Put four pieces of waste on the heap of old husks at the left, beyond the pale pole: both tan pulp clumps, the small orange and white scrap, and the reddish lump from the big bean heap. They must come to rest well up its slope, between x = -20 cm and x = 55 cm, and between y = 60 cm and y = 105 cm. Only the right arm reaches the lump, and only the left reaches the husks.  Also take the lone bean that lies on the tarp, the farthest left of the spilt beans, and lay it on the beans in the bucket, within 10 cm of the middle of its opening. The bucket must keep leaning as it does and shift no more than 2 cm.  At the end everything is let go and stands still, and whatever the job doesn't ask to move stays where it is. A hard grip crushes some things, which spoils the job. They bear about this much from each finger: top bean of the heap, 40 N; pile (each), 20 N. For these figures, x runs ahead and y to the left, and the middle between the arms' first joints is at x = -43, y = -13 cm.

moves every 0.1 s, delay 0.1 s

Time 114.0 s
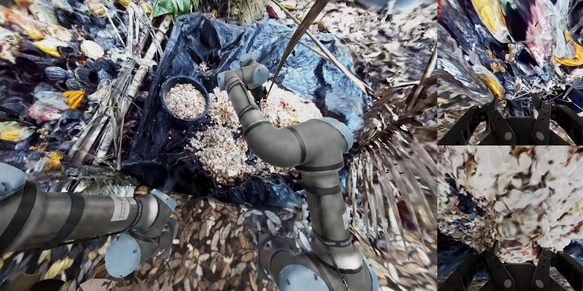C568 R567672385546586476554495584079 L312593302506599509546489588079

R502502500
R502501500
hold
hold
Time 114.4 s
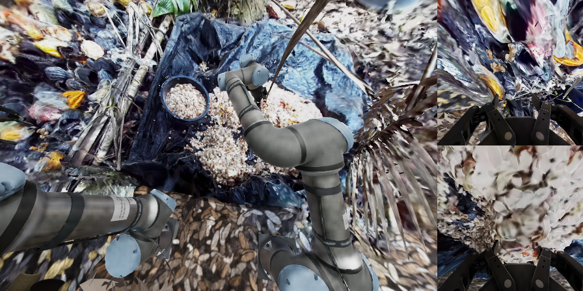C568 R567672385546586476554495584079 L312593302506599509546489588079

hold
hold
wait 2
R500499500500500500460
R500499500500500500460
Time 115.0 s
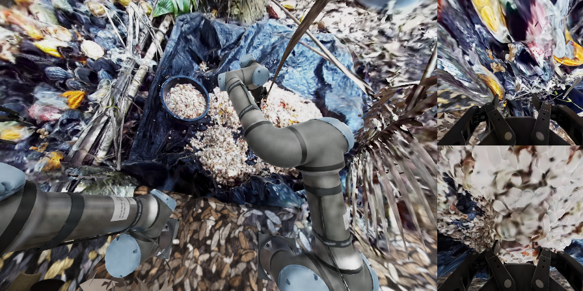C568 R567672385546586476554495584079 L312593302506599509546489588079

R500500500500500500460
hold
R500500500500500500460
R500501500500500500460
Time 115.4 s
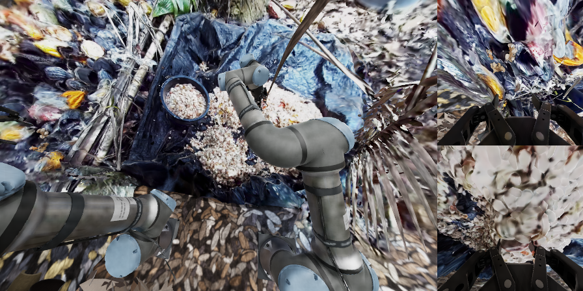C568 R567672385546586477554494584065 L312593302506599509546489588079

R500501500500500500460
R495491502500500500460
R489481504
R478467495
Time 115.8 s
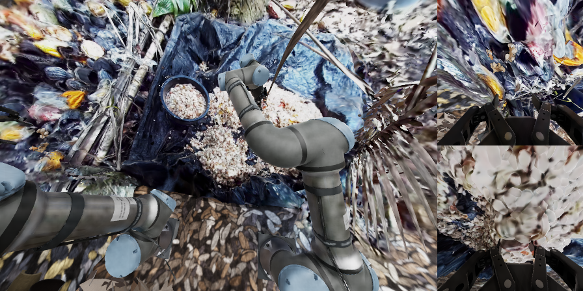C568 R567671385546586477554494584064 L312593302506599509546489588079

R467456485
R460451469
R455446457
R453448448
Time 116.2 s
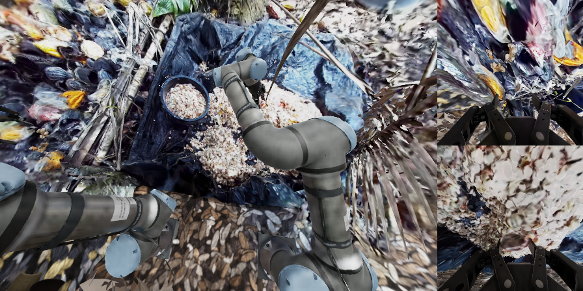C568 R561662383546586477554494584064 L312593302506599509546489588079

R453449443
R456453445
R459457449
R467465458
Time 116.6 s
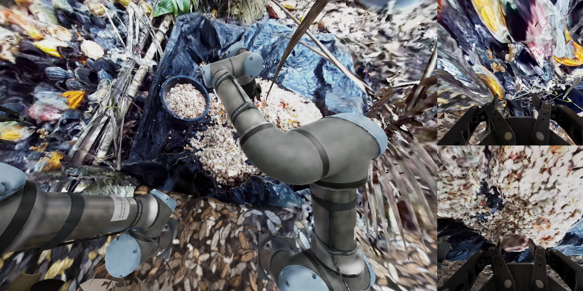C568 R550650370546586477554494584064 L312593302506599509546489588079

R473472465
R482481476
R488489485
R493494492
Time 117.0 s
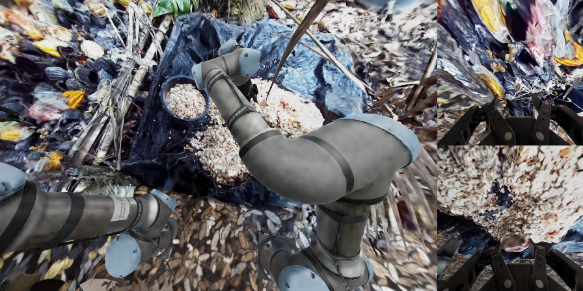C568 R543643361546586477554494584064 L312593302506599509546489588079

R496497496
R498498498
R499499498
hold
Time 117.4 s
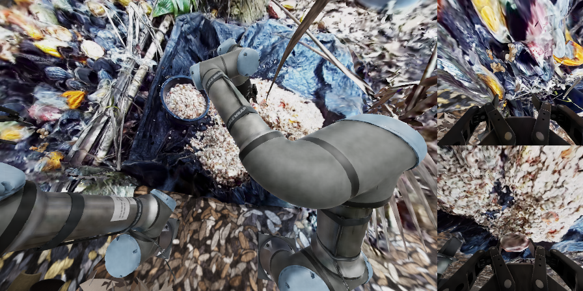C568 R542641360546586477554494584064 L312593302506599509546489588079

hold
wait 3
R494505499
R478518493501501501490
R456537484503502503490
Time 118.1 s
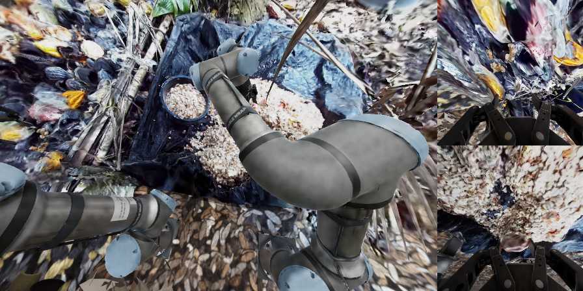C568 R542642359546586477554494584064 L312593302506599509546489588079

R431559470504503505490
R410578454505504506490
R425565459505503505490
R417574445505504506490
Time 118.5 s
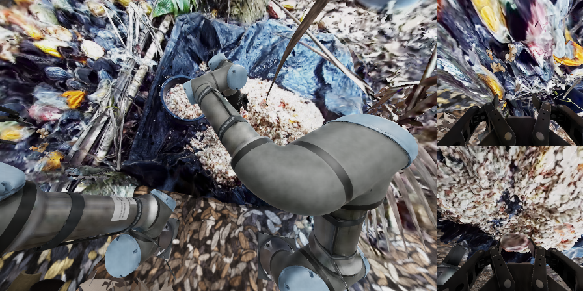C568 R528654353542588478556494583064 L312593302506599509546489588079

R414579430505504507490
R432564441504503506490
R430568428503504507490
R435568420503504507490
